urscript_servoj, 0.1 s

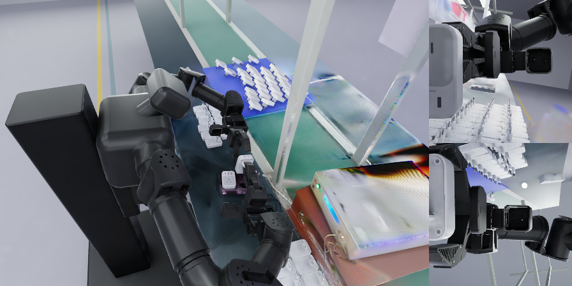R joints -66 -80 96 -114 30 -41 -24, 326 -80 232, 19 98 -4, 18 1 98, 14. L joints 122 128 103 -97 -23 -48 4, 333 -45 211, -5 -100 -3, -16 4 -99, 106. Camera 22 -679 1002, 20 69 -70, 96 -28 0
servoj([-1.1559, -1.4007, 1.6748, -1.9818, 0.5240, -0.7110, -0.4147]) # right
rq_move(222) # right
servoj([2.1237, 2.2307, 1.7988, -1.6997, -0.4088, -0.8414, 0.0657]) # left
rq_move(5) # left

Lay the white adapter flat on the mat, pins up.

servoj([-1.1737, -1.4328, 1.6666, -1.9646, 0.5333, -0.7620, -0.3975]) # right
rq_move(255) # right
servoj([2.1008, 2.2154, 1.7904, -1.7095, -0.3920, -0.8536, 0.0162]) # left
rq_move(7) # left
